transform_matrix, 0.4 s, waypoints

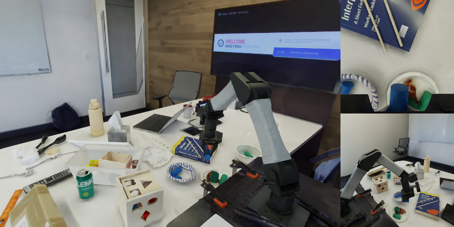R 381 -166 119, 15 -16 -98, -75 -66 0, 27. Camera -100 571 642, 67 -65 -34, -69 -72 3
matrix: 0.640 -0.754 0.147 0.381 -0.737 -0.657 -0.162 -0.166 0.219 -0.004 -0.976 0.119; gripper: 0.027

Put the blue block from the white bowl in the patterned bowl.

matrix: 0.643 -0.741 0.195 0.425 -0.709 -0.672 -0.215 -0.080 0.290 0.000 -0.957 0.075; gripper: 0.000
